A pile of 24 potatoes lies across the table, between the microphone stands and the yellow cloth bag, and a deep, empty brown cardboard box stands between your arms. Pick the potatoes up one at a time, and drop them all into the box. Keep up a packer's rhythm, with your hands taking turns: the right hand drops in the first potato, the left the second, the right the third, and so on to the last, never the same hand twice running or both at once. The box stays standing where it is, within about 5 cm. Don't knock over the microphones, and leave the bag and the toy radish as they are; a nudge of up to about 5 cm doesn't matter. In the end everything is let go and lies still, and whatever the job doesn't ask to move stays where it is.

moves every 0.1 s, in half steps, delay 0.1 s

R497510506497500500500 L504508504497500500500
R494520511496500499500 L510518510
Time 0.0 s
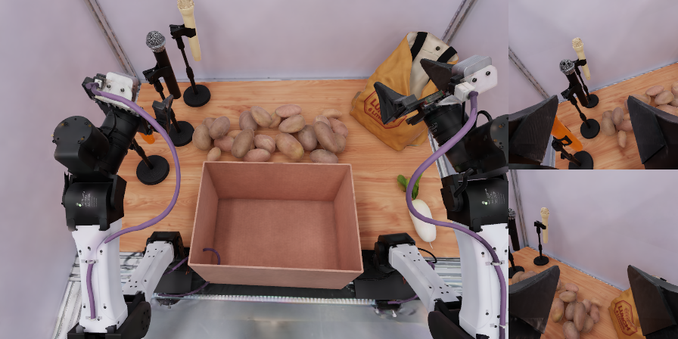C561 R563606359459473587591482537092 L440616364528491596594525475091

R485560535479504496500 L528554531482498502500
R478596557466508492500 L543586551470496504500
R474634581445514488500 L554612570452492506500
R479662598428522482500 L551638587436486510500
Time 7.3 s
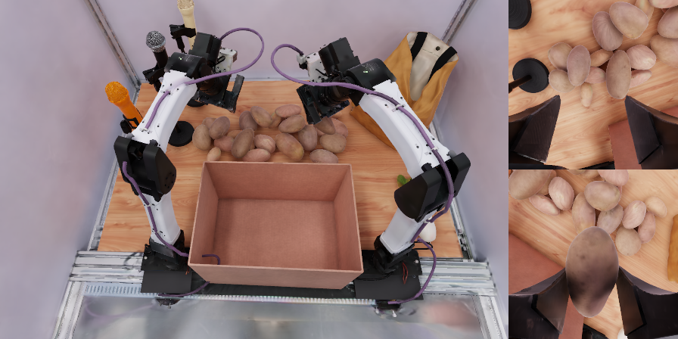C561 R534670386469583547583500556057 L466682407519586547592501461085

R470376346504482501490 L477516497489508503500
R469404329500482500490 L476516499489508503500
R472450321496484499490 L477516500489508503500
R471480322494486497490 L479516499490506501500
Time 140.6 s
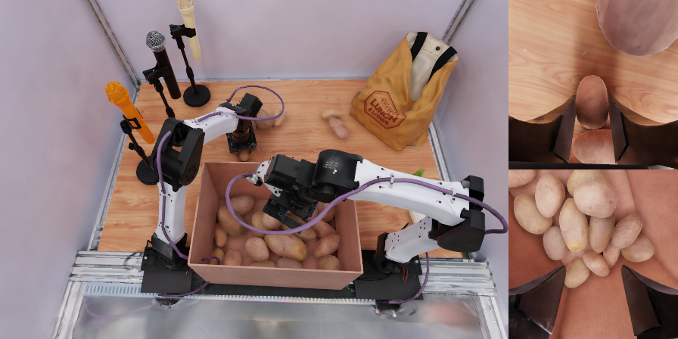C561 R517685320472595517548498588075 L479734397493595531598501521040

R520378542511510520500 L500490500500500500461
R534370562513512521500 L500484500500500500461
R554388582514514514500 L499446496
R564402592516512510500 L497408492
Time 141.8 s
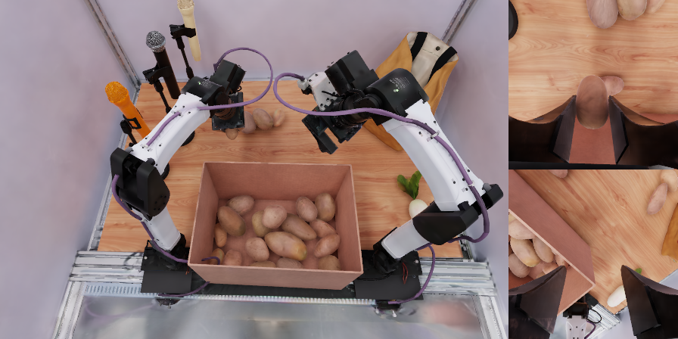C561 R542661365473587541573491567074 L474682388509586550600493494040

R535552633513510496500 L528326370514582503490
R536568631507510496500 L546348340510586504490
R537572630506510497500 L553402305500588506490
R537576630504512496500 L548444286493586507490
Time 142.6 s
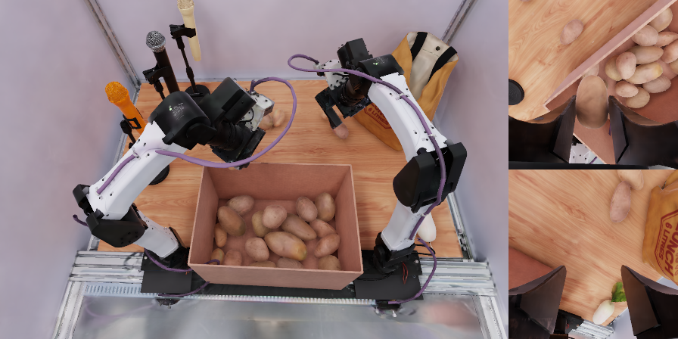C561 R557689396488593535583490554074 L485663338533589531567500426040

R534558610503506497500 L532616388486542514490
R529546596504504499500 L536606423490532507490
R517528571 L535572459494518497490
R510514555508498500500 L534546477499514490490
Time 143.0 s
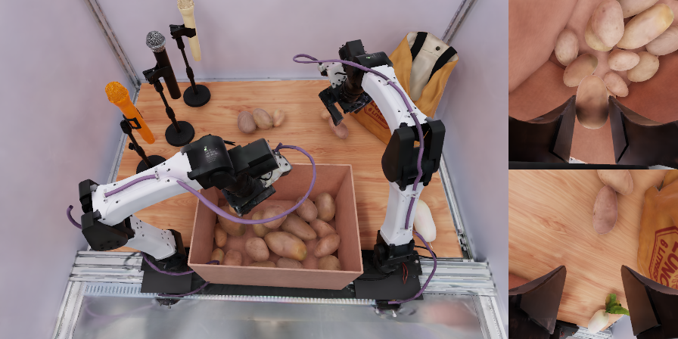C561 R562700406492595530585491551074 L486681324523596518552504415040

R503500540508498500500 L530514487500508486490
R499490535510498501500 L525500489500506486490
R499486530510498501500 L520492489500506486490
R500488525510498501500 L517492489499506487490
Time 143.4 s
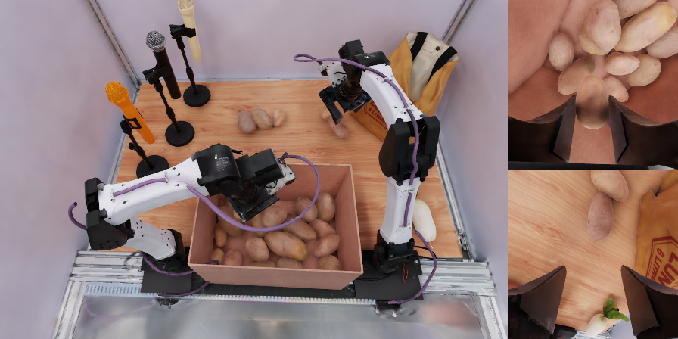C561 R563702409492595530586491551074 L488686323523596517550503414040

R500488523508498500500 L514492489497506489490
R500488523508498500500 L511492489499506490490
R500490523508498500500 L510494487499506490490
R501494516506498500500 L506494489499504493490
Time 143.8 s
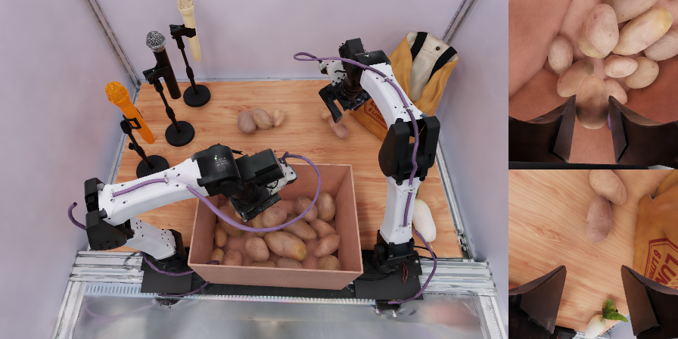C561 R563701411492594532585490551074 L489685323526595518549502413040

R501500510 L504496493
R503500506
hold
hold
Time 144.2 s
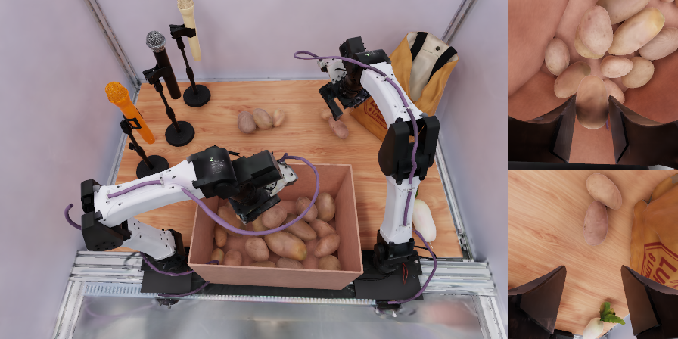C561 R563701412492594533585489552074 L490685322529594517548501413040

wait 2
R500520503 L501502501500500500540
R501538507500504500500 L501500501500500500540
R504578516499506499500 L501502501500500500539
R507616516494506497500 L499502501500500500506
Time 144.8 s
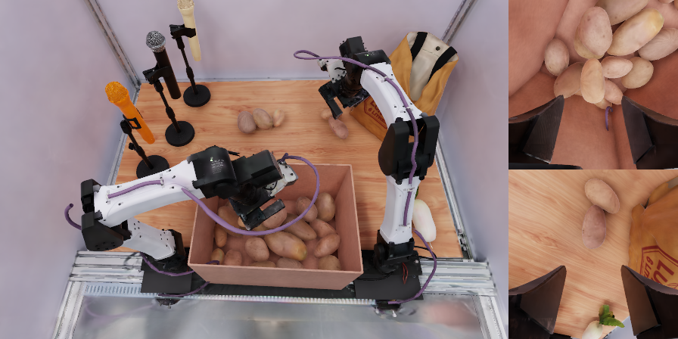C561 R563702414492593535585488551074 L490685322529594517548501412077

R509632517494506497500
R507630518496506499500
R504606518
R503584520
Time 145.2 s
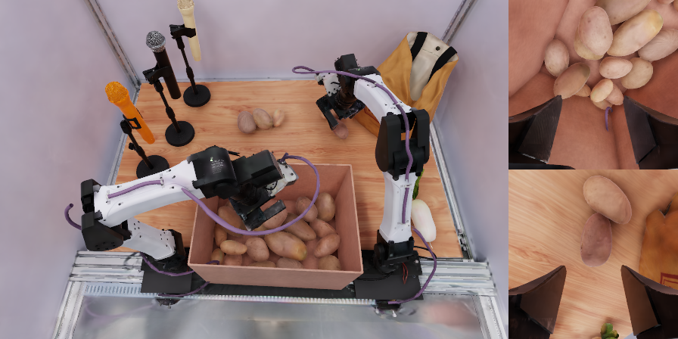C561 R564722416493595531585490551074 L490685322529594517548500412080

R503564514
R503554508
R506542500
R506536497
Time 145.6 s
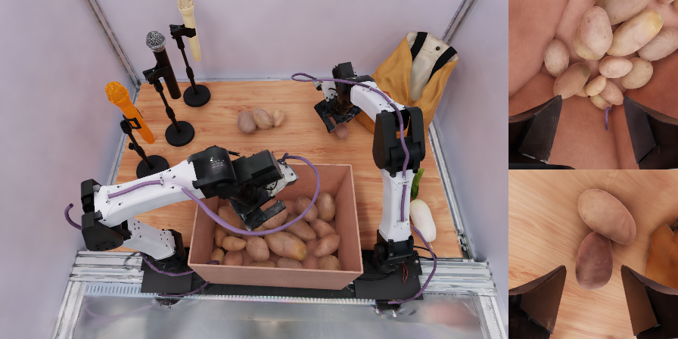C561 R563728419492594534585489551074 L490685322529594517548500412080

R506528489496504499500
R506524486494504497500
R506522483494504497500
R507522482493504499500
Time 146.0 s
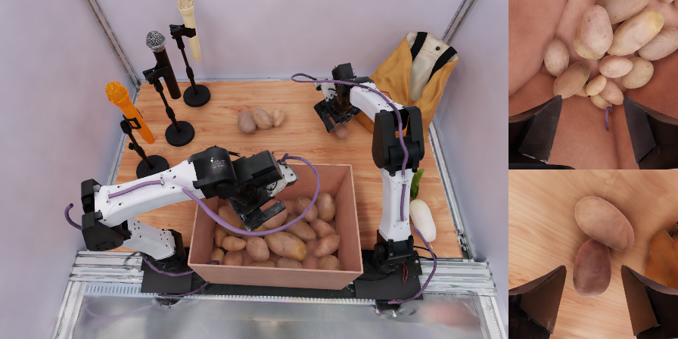C561 R563730420492593536585488551074 L490685322529594517548501412080

R507522482493504499500
R506522480492504497500
R506520483493504499500
R503512489
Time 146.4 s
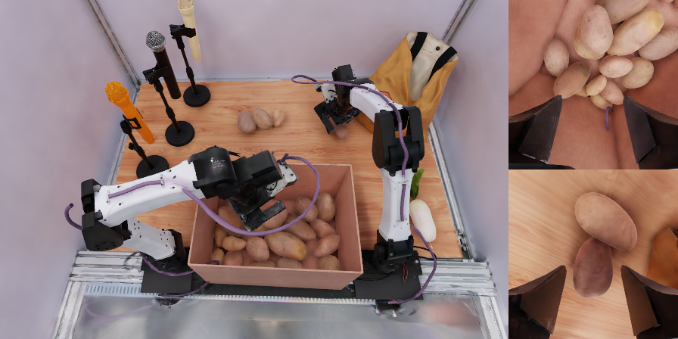C561 R564731419492594534586489550074 L490685322529594517548501412080

R503506492
hold
hold
hold
